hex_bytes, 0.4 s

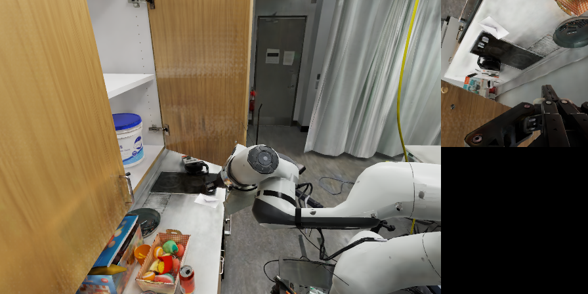R -14 467 657, -32 67 67, -88 6 -48, 0. Camera 1000, 0 43 90, 100 0 0

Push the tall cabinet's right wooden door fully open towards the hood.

64D66F9619156C194EFFE
